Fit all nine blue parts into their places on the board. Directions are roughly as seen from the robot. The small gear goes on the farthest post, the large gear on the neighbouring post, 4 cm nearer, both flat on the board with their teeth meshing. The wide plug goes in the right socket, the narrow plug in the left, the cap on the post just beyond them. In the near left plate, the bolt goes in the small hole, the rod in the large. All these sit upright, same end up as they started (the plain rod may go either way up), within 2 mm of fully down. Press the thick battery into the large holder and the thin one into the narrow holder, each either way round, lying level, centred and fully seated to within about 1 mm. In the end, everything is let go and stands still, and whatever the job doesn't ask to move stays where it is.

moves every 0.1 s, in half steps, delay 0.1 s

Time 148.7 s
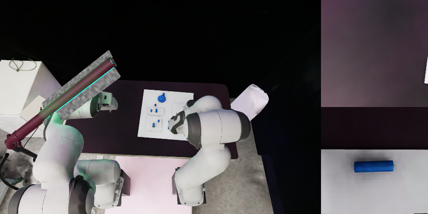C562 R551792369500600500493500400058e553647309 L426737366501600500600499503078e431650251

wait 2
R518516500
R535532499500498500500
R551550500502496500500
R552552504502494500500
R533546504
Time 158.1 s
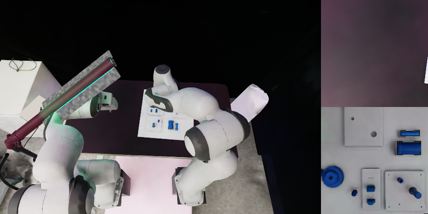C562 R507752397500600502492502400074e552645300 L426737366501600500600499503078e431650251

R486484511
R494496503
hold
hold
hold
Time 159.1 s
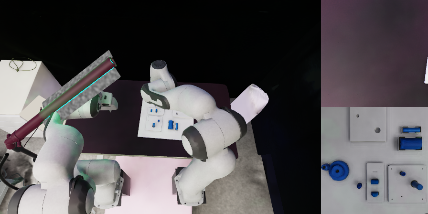C562 R504748400500600501493501400076e550645302 L426737366501600500600499503078e431650251

hold
hold
hold
hold
hold
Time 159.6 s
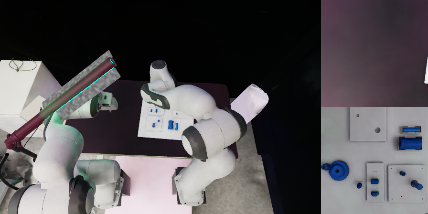C562 R504748400500600501493501400076e550645302 L426737366501600500600499503078e431650251

hold
hold
hold
hold
hold
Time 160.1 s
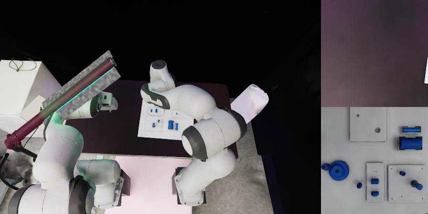C562 R504748400500600501493501400076e550645302 L426737366501600500600499503078e431650251

done
